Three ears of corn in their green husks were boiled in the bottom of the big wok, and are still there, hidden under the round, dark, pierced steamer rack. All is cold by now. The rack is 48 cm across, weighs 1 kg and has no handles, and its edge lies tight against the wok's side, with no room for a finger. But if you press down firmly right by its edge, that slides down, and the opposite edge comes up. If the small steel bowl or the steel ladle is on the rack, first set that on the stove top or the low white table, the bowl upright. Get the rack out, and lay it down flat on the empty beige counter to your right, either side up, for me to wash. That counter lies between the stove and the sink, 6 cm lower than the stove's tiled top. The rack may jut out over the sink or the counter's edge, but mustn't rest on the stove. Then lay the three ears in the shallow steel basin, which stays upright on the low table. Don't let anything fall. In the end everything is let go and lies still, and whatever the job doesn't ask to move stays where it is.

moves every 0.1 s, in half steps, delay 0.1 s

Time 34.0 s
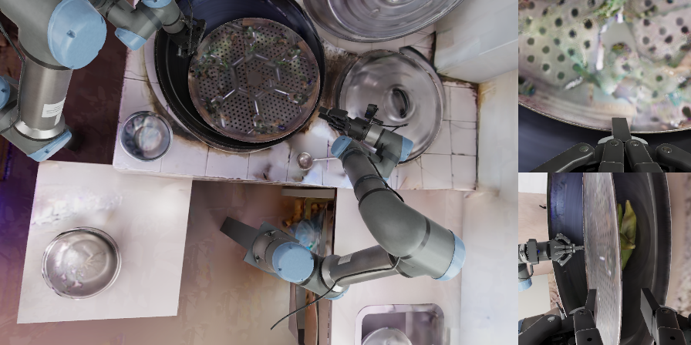C574 R635783318425547545542588478040 L531818371544588484467500406000

R472518514
R473518516
R473516516
R475516514
R475516514
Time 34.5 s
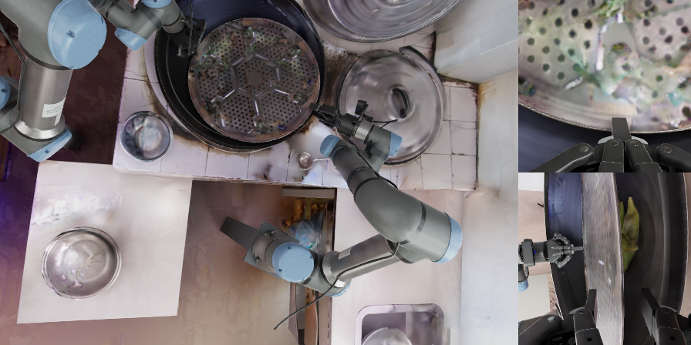C574 R628787322424547545542588478040 L531818371544588484467500406000

R475518514
R475516514
R477514511
R486506506
R493500501
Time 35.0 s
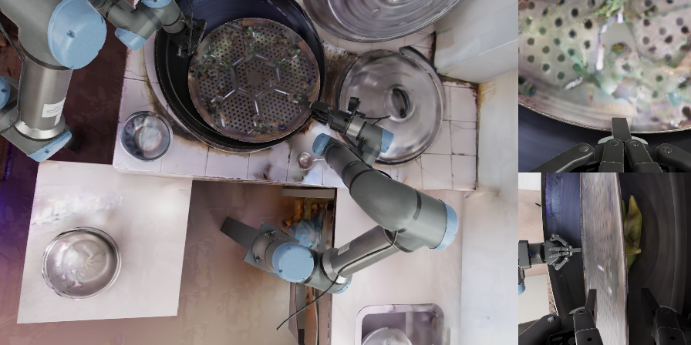C574 R623790325424547545542588478040 L531818371544588484467500406000

R496490501500500500460
R493482501500500500460
R492478503500500500461
R492478503500500500478
R494484503500500500492
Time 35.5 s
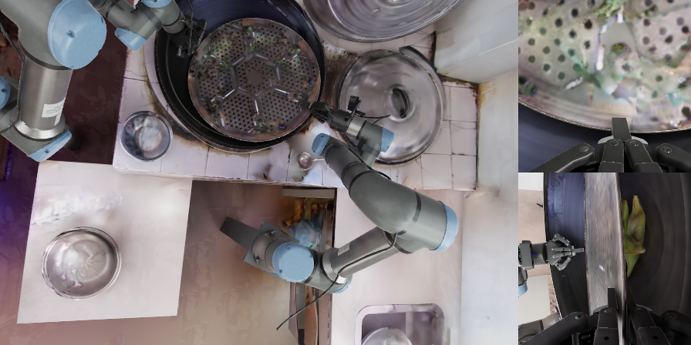C574 R622788325424547545541588478008 L531818371544588484467500406000

R496490501500500500492
R497498500500500500492
hold
hold
hold
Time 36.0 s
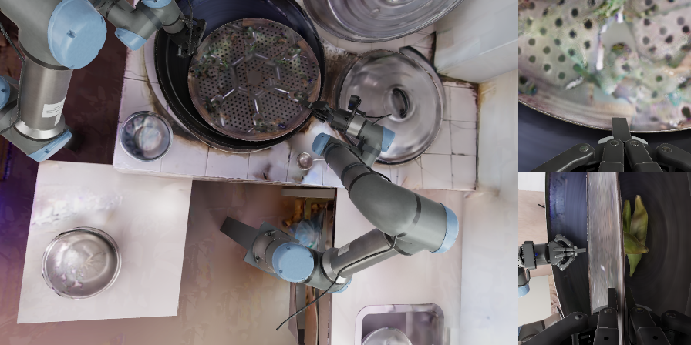C574 R622787325424547546541588477008 L531818371544588484467500406000

hold
R496488501500500497492 L487484504
R493480504499500496492 L475470509
R489454508493500490492 L445434518
R484436513490498487492 L426410526
R475404520486498480492 L410388531
R467390524484500476492 L407386531
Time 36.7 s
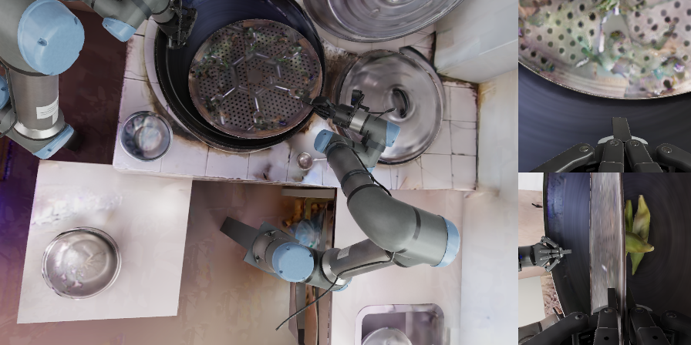C574 R620778327428554543547584473007 L520805374544588484467499406000

R452376531483500472493 L407388531
R443376534483500472492 L410390531
R434378538483500472492 L434418524
R431382541486500472492 L453440518
R428384544486500472492 L480474509
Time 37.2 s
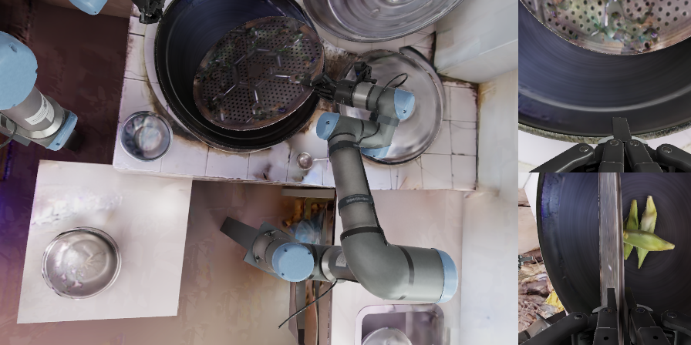C574 R608752334442574533564567462008 L502783381544588484467499406000

R426384545487500473491 L490488504
R426384542484500473490
R426382542484500473490
R435378537484500473490
R441376534486500472490
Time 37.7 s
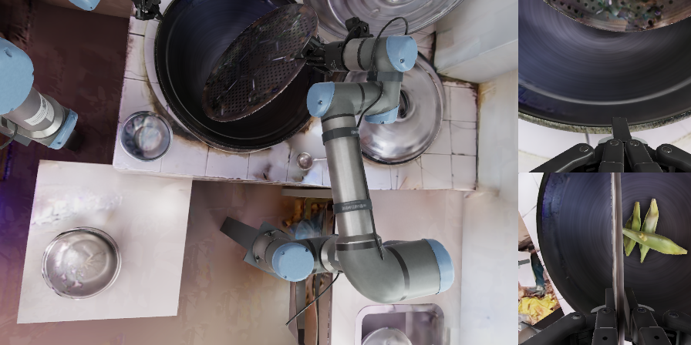C574 R592726344461589522577545454010 L500780382544588484467500406000

R476368507484504473490
R504364484486510475490
R541366456486516480490
R552370448490516484490
R573384432490520487490
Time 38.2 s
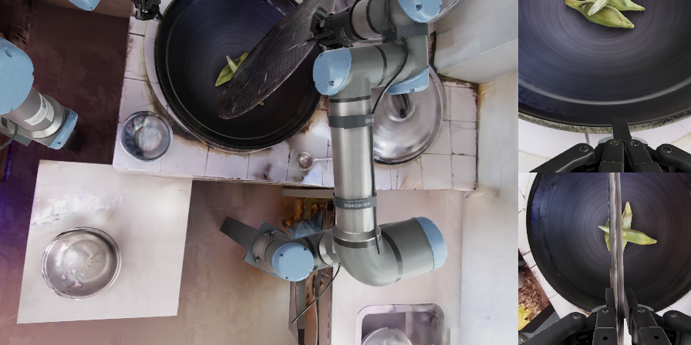C574 R591697341480597513580523445010 L500780382544588484467500406000

R583394425493522487490
R596416409493526490490
R600428402496528493491
R609452394496530496491
R612462394499532496491
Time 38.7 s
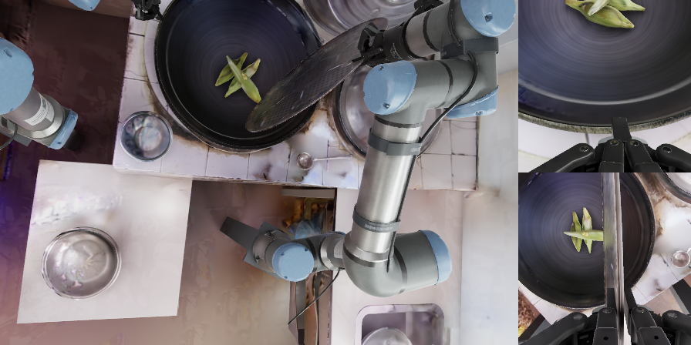C574 R611677322490599509570513429009 L500780382544588484467500406000

R614478391499532499491
R612488391499534499491
R612496391499532499491
R612498391499532499492
R614500391500532500492
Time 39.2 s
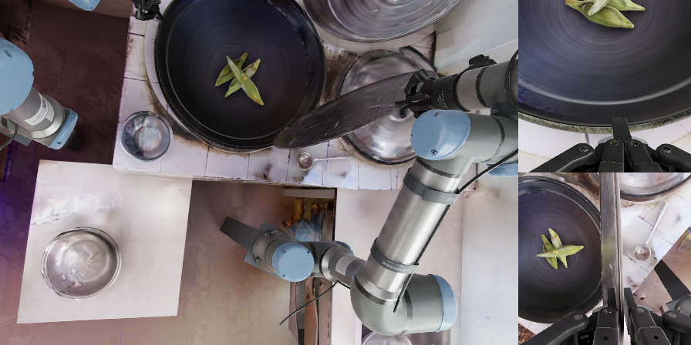C574 R637673298494599509550510414008 L500780382544588484467500406000

R613500390500534500492
R612502391500534500492
R613502392500534500492
R616506395500534500492
R616506395500534500492
